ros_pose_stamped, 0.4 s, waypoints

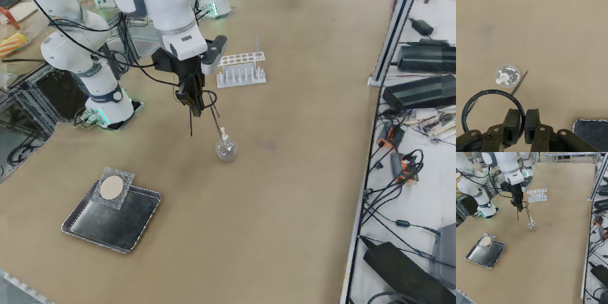R 526 -118 264, 3 -1 -100, 14 -99 1, 7. Camera 883 -588 737, -34 56 -75, 91 41 -11
pose: {position: {x: 0.5257, y: -0.1178, z: 0.2639}, orientation: {x: 0.997, y: 0.070, z: 0.013, w: 0.006}}
gripper: {position: 0.0066}

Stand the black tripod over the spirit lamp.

pose: {position: {x: 0.5495, y: -0.0987, z: 0.2506}, orientation: {x: 0.998, y: 0.062, z: 0.001, w: 0.000}}
gripper: {position: 0.0002}
